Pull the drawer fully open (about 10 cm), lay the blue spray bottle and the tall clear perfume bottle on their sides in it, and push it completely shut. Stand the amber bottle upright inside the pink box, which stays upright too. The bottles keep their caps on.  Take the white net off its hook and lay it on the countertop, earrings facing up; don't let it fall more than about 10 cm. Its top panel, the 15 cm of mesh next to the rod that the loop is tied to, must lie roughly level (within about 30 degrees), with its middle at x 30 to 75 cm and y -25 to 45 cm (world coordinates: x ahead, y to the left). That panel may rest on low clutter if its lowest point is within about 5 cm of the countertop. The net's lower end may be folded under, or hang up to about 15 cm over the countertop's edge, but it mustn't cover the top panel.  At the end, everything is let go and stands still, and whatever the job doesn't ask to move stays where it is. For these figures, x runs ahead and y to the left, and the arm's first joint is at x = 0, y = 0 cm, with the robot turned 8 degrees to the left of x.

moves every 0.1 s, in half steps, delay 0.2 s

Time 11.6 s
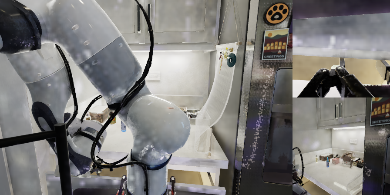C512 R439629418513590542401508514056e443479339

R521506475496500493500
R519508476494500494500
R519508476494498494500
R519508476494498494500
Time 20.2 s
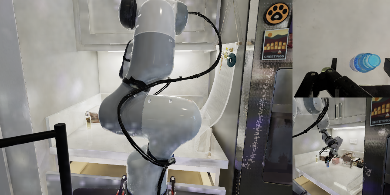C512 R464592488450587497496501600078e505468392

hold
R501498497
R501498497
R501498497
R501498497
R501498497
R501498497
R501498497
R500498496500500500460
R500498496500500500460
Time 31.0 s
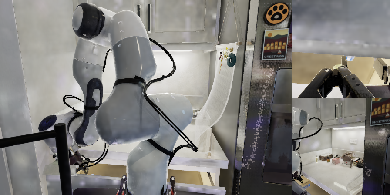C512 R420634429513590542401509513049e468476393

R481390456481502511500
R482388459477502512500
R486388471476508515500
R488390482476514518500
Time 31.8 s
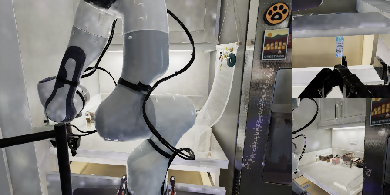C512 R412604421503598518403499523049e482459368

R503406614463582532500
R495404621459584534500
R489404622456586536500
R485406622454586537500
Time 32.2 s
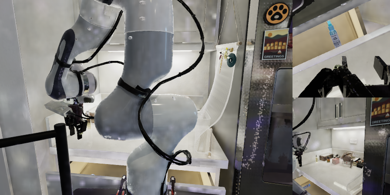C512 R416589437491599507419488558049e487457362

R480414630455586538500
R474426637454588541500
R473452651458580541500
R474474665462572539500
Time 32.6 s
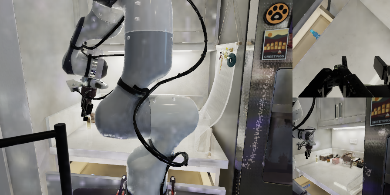C512 R419572461471596500460488591049e490458368

R472502661469558535500
R471520655474548532500
R468526620479534525500
R466526592484524520500
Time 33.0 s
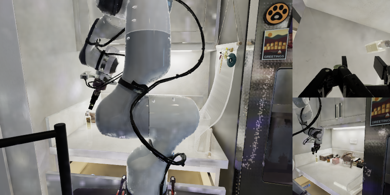C512 R421568484456590503493494600049e491462380

R463518557488516516500
R463510532491510512500
R466506514491508509500
R470504507490506507500
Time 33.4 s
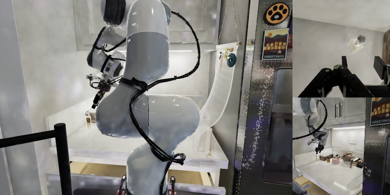C512 R421571495451587504501496600049e492467390

R471504505490506507500
R471506502490506507500
R473508501491504505500
R481508499493502504500
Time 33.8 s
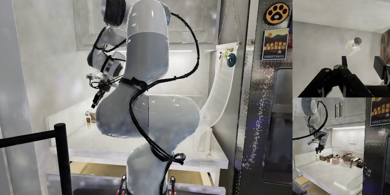C512 R419570496450586504503497600049e492468391

R490504499
hold
R504498498
R505496497
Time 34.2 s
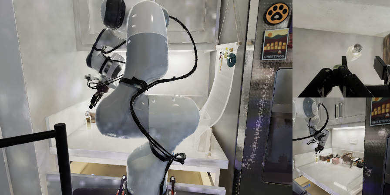C512 R416572496449586502504500600049e491469393

R505496497
R505498497
R505498497
R505498497
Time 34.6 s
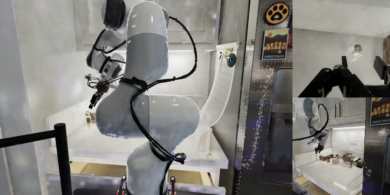C512 R416571496448586501504501600049e491469393

R504498498
R503498496
R503498496
R501506497502498499530
R496514497502498499530
R490532499501498497527
R484550500501496497518
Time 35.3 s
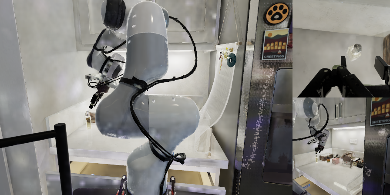C512 R417571496448586501504501600061e491469393

R476568502501496497510
R474580507
R474584514505496497500
R474584519507496496500
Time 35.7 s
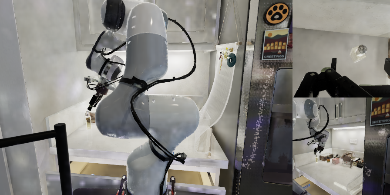C512 R415576494448586499503503600079e490470395

R473582522507496496500
R471578522507494496500
R475564525507494496500
R479552525507496496500
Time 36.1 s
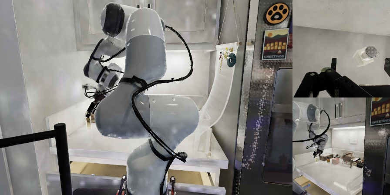C512 R411587494449586498502504600079e488475400

R488536525508496498500
R494524522508496498500
R495516521508496498500
R496514518507496496500
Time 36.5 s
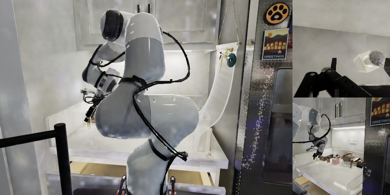C512 R409592495449586497501504600079e487478403

R496514518507498496500
R497514515507498496500
R496514514505498497500
R498512508
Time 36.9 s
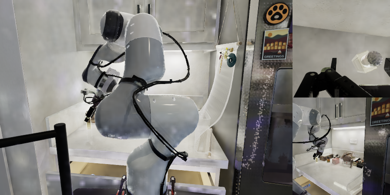C512 R409592496449586498501503600079e487478404

R498506505
R500502504
hold
hold
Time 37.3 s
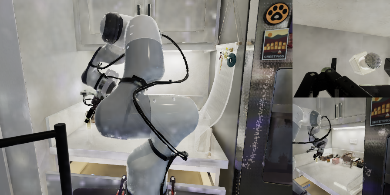C512 R408594497450587499500501600079e486480405

hold
R501498497
R503498496
R503498496
R503498496
R503498496
R503498496
R503498496500500500460
R503498496500500500460
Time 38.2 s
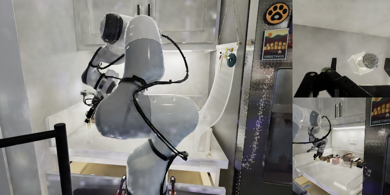C512 R408594497450587500500501600079e486480405

R501498497500500500460
R501498497500500500460
R501498497500500500460
R501498497500500500460
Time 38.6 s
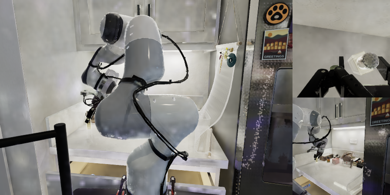C512 R408594497450587500500501600053e486480405

R501498497500500500460
R503498496500500500468
R501498497500500500468
R501498497500500500468
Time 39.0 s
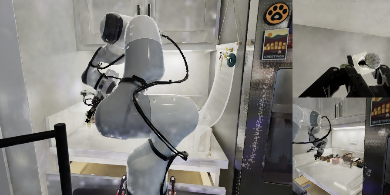C512 R408594497450587500500501600032e486480405

R501498497
hold
hold
hold
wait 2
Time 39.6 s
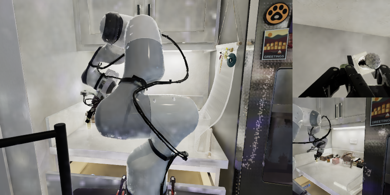C512 R408594497450587500500501600032e486479404

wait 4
R500486500
R500470500
R500448484501492497490
R502432467502484495490
R504444425506462485490
R509462391511444478490
R511482353514426472490
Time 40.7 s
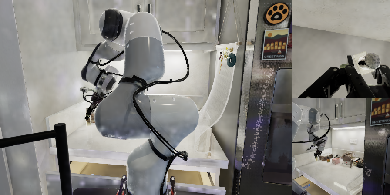C512 R408587496451587499496499600032e487476401

R512492330519414467490
R514496317519406464490
R517494311521402463490
R520492311523400462490
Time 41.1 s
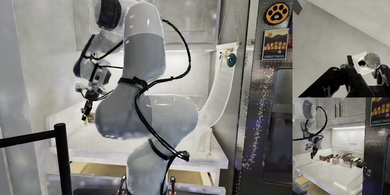C512 R408584473467594489454494589031e486468390

R524490314523400462490
R526490322523402462490
R525492329524404464490
R522514349526418468490
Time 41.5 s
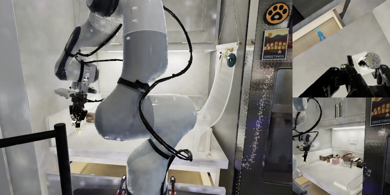C512 R409585445490599488416498555031e484461375

R520534369528430471490
R513578399531452478490
R504616425536468487490
R511638458533484493490
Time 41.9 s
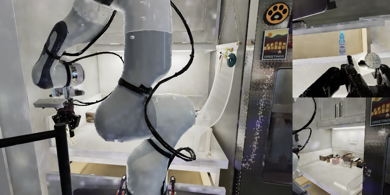C512 R411588424507600498403508523031e484458363

R515648478527490499490
R523638505517496502490
R528626526512498505490
R529608537509500504490
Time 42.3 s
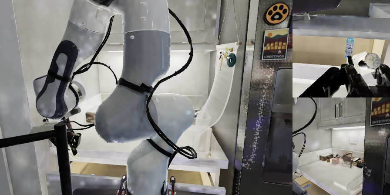C512 R418606417514597517402512514031e481459367

R526594540509500504490
R521580539512498505490
R515570540514498504490
R507560542520498503490
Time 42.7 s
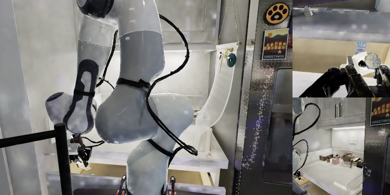C512 R429623422515596523402512514031e477465380

R502554545523496501490
R496552543526496502490
R496550543528496501490
R499552539527498499490
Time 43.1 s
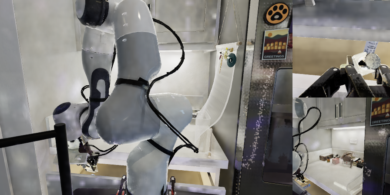C512 R434630427515593533402511514031e474469386

R500554537524498498490
R496558530516498500490
R494564526510498501490
R489568526506498503490
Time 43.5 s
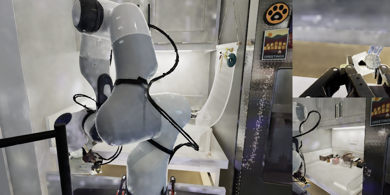C512 R438636430516589543402511515031e470473390

R486572528502498504490
R483570527
R481566528497498504490
R481550524e491546546
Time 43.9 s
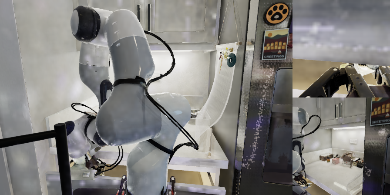C512 R439643432516588544402511515031e466478395

R480536518e497536536
R480524513
R477518508
R476514506
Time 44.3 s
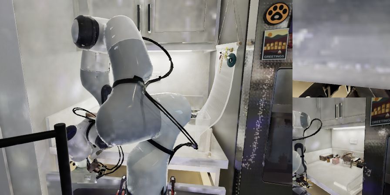C512 R440647434517589543402511516031e465482399

R475514504
R481514503
R489512504
R496508502
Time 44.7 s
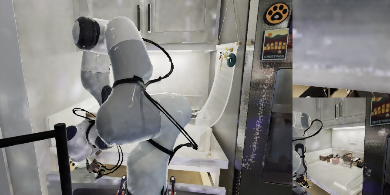C512 R438648435515589543401510514031e465483400

hold
hold
R500496500
R500494500
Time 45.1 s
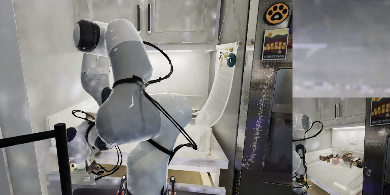C512 R437650435514589543401509514031e465485401

R500494500
R503496501
R503496501
R503496501
R502496499
R502496499
R502496499500500500516
R502496499500500500516
R502496499500500500516
R502496499500500500509
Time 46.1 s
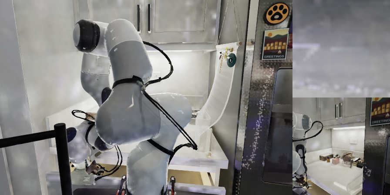C512 R437650435514589544401509514034e465485401

R503498496
R504500495
R504500495
R503500496
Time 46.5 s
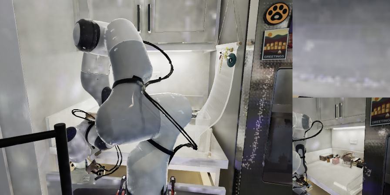C512 R437649436514589544401509514047e465485401

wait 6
R498486492
R495472487
R490448474
R483428461
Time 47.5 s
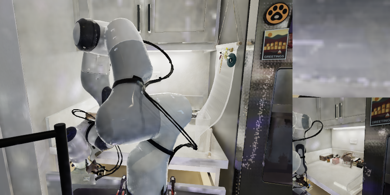C512 R437648435514589544401509514047e466483400

R469412451497500499500
R456404449493498499500
R444400448491498500500
R441402450491498500500
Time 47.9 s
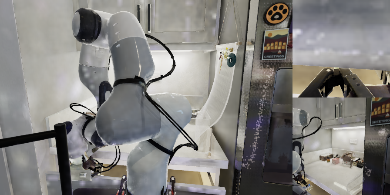C512 R434640431515589544402508515047e467477394

R433410448496498497500
R425420443502496495500
R425446429503496494500
R429468416505496493500
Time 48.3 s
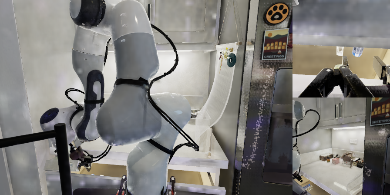C512 R425627424514590541402508516047e470469383

R443494417503498494500
R454512425
R469544455
R481574481
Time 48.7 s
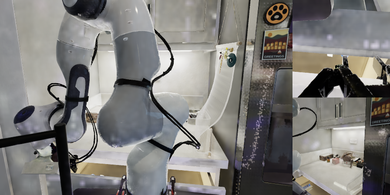C512 R415621412515588545401510513047e468467376

R486586499
R485590510
R482570512
R481548511
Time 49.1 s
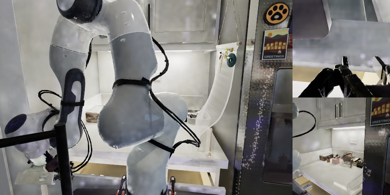C512 R414627407516588545402510514047e464469378

R477528508
R479516507
R481512506
R483512507
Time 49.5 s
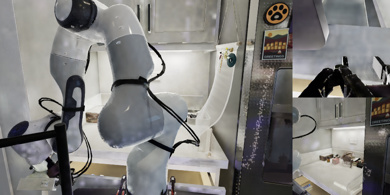C512 R414633408517589543402511515047e460474382

R487512505
R490512503
R496508502
R498504501
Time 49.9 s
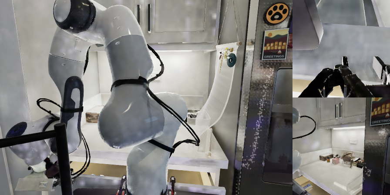C512 R412634409516588544402511514047e459475383

hold
hold
R502496499
R502496499
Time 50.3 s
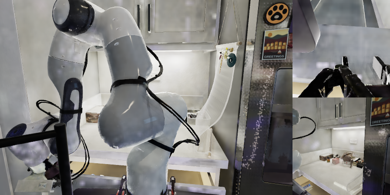C512 R411635409516588544402511515047e458476384

R502496499
R502496499
R502496499
R502496499
R502496499
R503496505
R503498510
R505498518
R506500524
R507504537
R505508547
R507514562
R508520578
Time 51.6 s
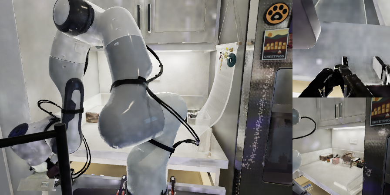C512 R412635411516588545402511514047e458476384

R509526588
R511532592
R511536592495500498500
R509538588493498499500
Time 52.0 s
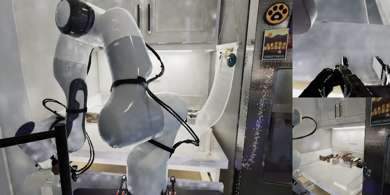C512 R414636420516587546402510515047e459477387

R508540582493498499500
R506538579493498499500
R505532563495498498500
R503526551
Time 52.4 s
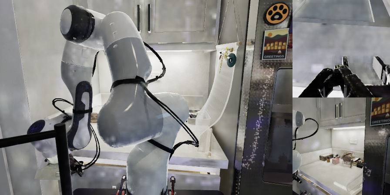C512 R415639431517588545402511515047e460480392

R500522534
R498518522494498501500
R499516519
R499514519
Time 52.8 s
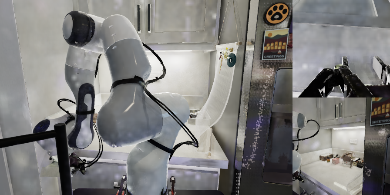C512 R416640435517588545402511515047e460482394

R499514519
R499514519
R499512519
R501508518
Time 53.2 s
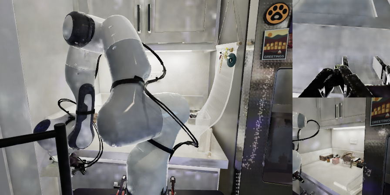C512 R416641435516588544402511514047e460483395

R502504517
R503500519
R503496519
R503496519
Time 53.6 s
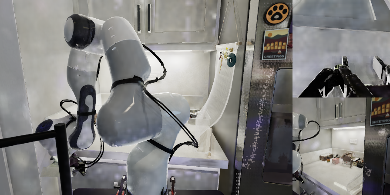C512 R415642435516589542402511514047e460484396

R503496519
R503496519
R503496519
R503496519
R503496519
R502488504504500498535
R499480489504500498535
R496462459504500498532
R493446429504500498524
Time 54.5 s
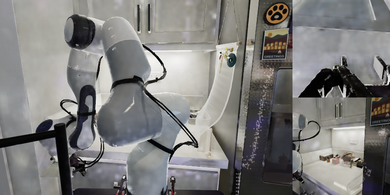C512 R415642436515590542402510514054e460484396

R491420405500500500515
R495400382496502502506
R508374389489502504500
R521358404483502507500
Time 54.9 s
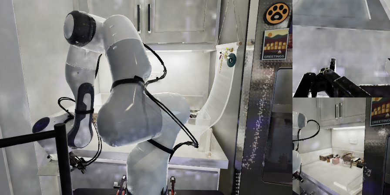C512 R412638433514590542401509514082e461480393

R529346423479500511500
R535344435476500515500
R547354461482496512500
R553364480488492511500
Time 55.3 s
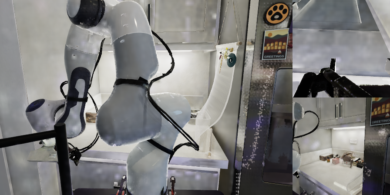C512 R409617426509594533401504515082e472468380

R564386525498484508500
R568402558506480503500
R573416588512476500500
R571426605512474500500
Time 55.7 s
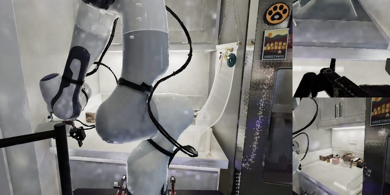C512 R415597435503595531400500508082e483459367

R565430610512474500500
R557430617513474502500
R545432621513474502500
R538436625510476501500
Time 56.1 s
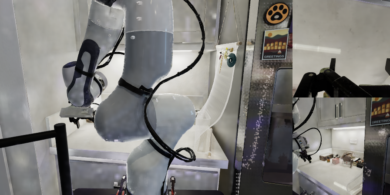C512 R425586455499592538400500497082e489457364

R531450629508478502500
R522464636506480503500
R515484644502484504500
R510498652499488503500
